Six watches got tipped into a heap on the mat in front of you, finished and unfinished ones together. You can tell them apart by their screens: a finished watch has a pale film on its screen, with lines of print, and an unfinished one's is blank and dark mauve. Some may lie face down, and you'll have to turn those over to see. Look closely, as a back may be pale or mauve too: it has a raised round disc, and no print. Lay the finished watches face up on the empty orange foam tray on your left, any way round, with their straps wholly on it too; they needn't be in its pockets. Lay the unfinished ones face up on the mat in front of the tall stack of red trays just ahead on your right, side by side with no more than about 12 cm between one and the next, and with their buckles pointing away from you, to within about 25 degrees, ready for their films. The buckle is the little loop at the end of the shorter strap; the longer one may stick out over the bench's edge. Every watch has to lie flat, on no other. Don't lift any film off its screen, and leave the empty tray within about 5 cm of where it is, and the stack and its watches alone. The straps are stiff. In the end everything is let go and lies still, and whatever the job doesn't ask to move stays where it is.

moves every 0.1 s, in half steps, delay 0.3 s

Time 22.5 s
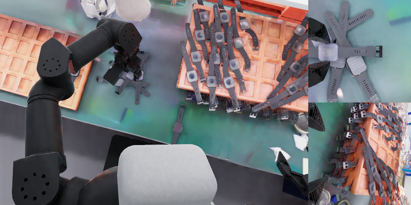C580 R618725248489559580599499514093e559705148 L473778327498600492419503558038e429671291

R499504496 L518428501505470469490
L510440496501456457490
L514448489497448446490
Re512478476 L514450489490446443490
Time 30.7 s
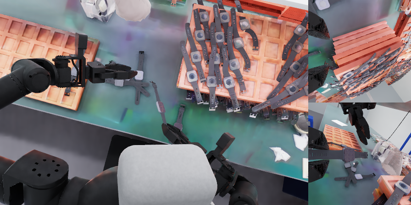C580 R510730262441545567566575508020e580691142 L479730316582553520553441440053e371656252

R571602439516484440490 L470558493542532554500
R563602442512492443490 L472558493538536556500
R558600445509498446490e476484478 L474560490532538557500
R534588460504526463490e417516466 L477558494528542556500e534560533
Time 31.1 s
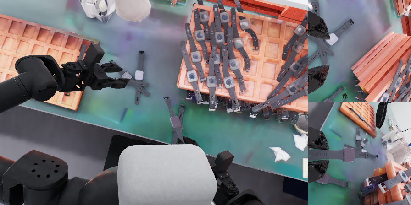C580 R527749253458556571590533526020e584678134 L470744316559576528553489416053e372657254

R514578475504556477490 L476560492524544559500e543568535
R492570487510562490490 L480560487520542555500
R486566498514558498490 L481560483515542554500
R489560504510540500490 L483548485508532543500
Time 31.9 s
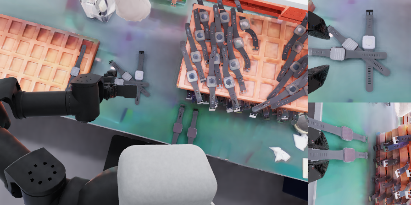C580 R536778247519553582597500477020e552688131 L457767315509592537489538408053e387673268

R498504500500498500520
R496502499500500500517
R498502498500500500507
hold
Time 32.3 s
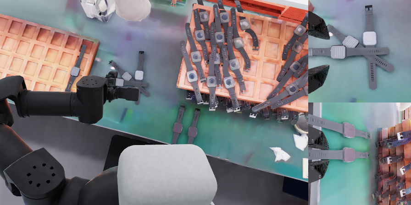C580 R536780247521553582597500475032e553692134 L457767315508593536487537408053e388673269

hold
hold
hold
hold
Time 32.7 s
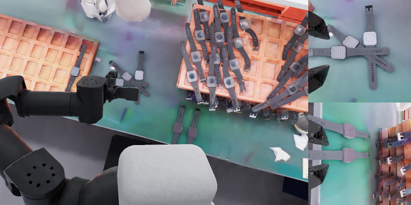C580 R536780247521553582597500475038e553691133 L457767315508593537487537408053e390674270

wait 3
R500488500 L501520506501500504500
R500476498 L502540514501500508500
R516452497500492502500 L503554518501500508500
R530436497502486502500e571456478 L501560520
R568426508510474500505e611446487 L500546512
R588430517513464502505 L497530507
R611430521518462499507 L501514504500498502460
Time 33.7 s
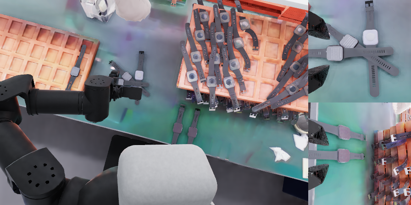C580 R539771248517552584598501480038e561686132 L458777319504593538486538409053e393677272

R610428524522460498505 L500506500500498502460
R611438519523462494506 L502502498500500500460
R607440518525466494500e562466530 L500502498500500498464
R583462512517478495500e531486517 L500502498500500498464
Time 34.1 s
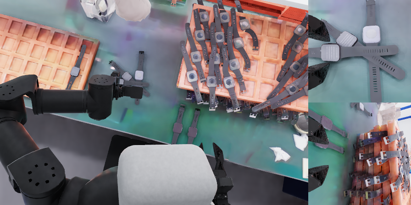C580 R558756252490540591600505508045e584675133 L457780320502593538486538408038e395679272

R560476508511488496500 L498502498500500500464
R525488504506492499500
R511498504
hold
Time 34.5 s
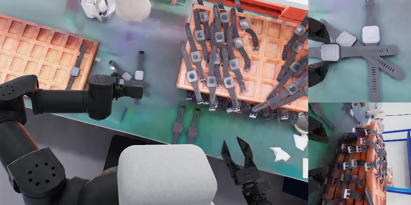C580 R574746255474526593596501526049e595669138 L457780320503592538486538409038e395679272

hold
hold
hold
L500492498
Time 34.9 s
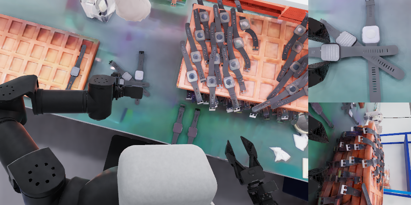C580 R575745255473526593596500528049e597669139 L457780320503592538486538409038e395679272

L500484498
L502454502
L503426508
L493422517501514504490
L479430520497524509490
L446452528495542515490
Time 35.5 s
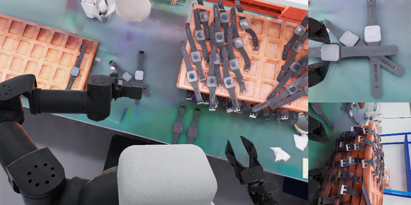C580 R575745256473526593596500528049e597669139 L456773318502593537486536408038e393674272

L428470531491558520490
L404482531490556524490
L408484532490556522490
L415482535491556520490
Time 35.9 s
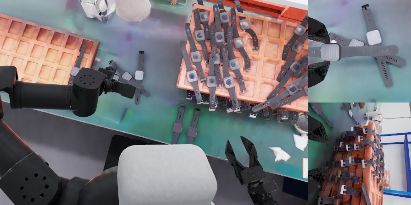C580 R575745256473526593596500528049e597669139 L449764321504595530454528416038e386660271

L417480537491552516490
L419480536490552514490
L420478540492554514490
L416484541490558512490
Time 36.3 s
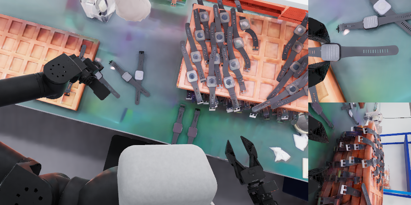C580 R575745256473526593596500528049e597669139 L432762325502598519419512443038e378651265

L412490544488562510490e529498538
L405504547488562510490e544504553
L408518544487560506490
L425526533489548506490
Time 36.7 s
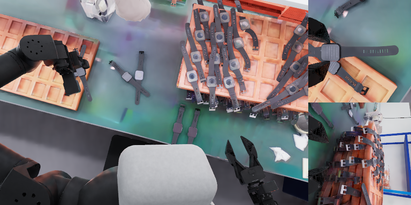C580 R575745256473526593596500528049e597669139 L415760330500600509401501485038e380649268

L440530529493536505490
L468538514494522503490
L485540507496510501490
L497530505
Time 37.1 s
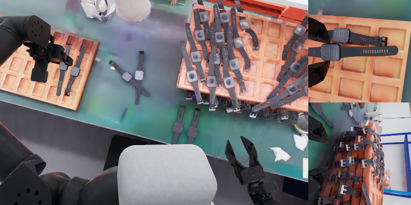C580 R575745256473526593596500528049e597669139 L399766337499600501403498523038e390651278

L499516504
L503506506502500502514
L503500506502500500513
L507498503500500498510
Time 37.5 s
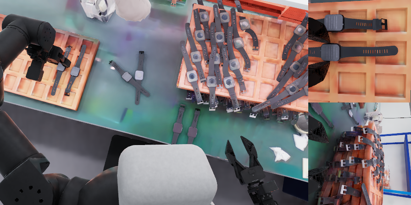C580 R575745256473526593596500528049e597669139 L396772337498600499404498527038e394653281

L505496505
L505498505
L505498503
L503498504
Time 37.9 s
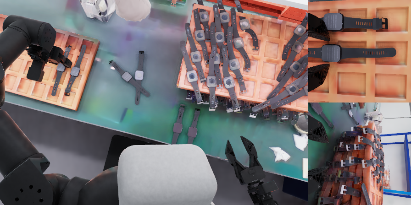C580 R575745256473526593596500528049e597669139 L396773337498600499404498527048e394654281

L503498504
hold
hold
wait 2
L502486500
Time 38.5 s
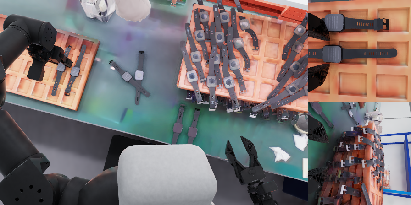C580 R575745256473526593596500528049e597669139 L397772338498600500404498527048e394653281

L504474499
L526452498502496500500
L543436492502492500500
L576448491502480498500
L595470488502466498500
L612492481502454498500
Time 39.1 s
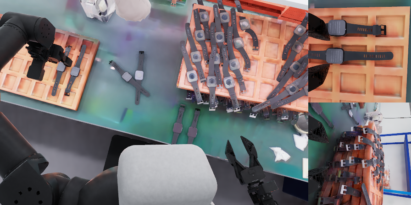C580 R575745256473526593596500528049e597669139 L401764336497600500403497524048e392651279

L617504474500448498500
L624510466500448498500e490532488
L626508468500446498500e499536494
L634512465499444496500
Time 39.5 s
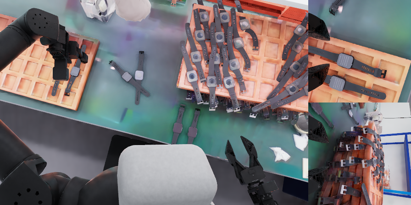C580 R575745256473526593596500528049e597669139 L423760334498600501401498489048e389651277

L633514469500446498500
L628528464498450498500
L620538467500450498500
L589534472498464498500e554550521
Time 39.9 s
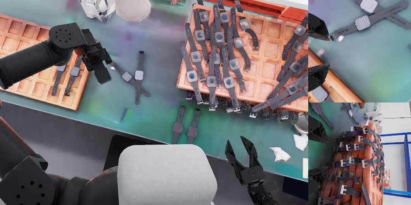C580 R575745256473526593596500528049e597669139 L448761330498600501415499448048e393657279

L561524479498480498500e538542510
L527514491500488498500
L509506494
L499502496
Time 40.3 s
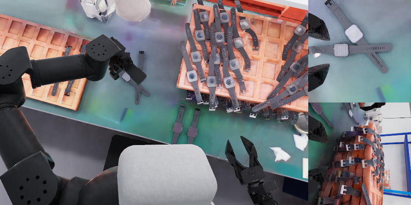C580 R575745256473526593596500528049e597669139 L467767326498600501433500426048e402664284

L497502496
L497502496
L499502496
L499502496
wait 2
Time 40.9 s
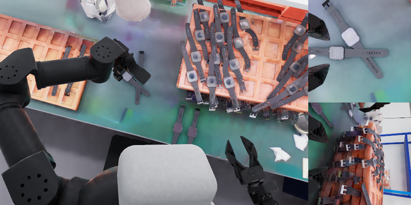C580 R575745256473526593596500528049e597669139 L468768326499600501434500425048e404666284

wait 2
L498520500
L496540501502502498500
L494558499
L492564499502502500500
L496548499
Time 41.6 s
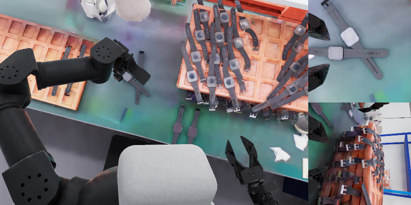C580 R575745256473526593596500528049e597669139 L468772326500600502433501426048e404668284

L498530498
L500512502500500500460
L500504502500500500460
L500502502500500500462
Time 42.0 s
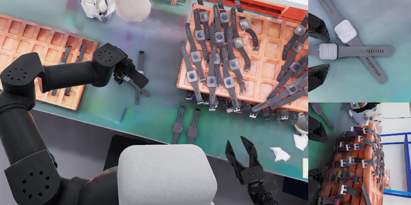C580 R575745256473526593596500528049e597669139 L467781326501600502433502426048e406672283

L498500502500500500464
L498500500500500500464
L500500500500500500464
L500500500
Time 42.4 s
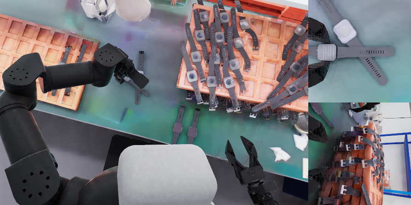C580 R575745256473526593596500528049e597669139 L467782326501600502433502426038e406672283

L500500500
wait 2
L500492500
L500484500
L500456502
L503432506
L486424511502508500490
L468426512502516500490
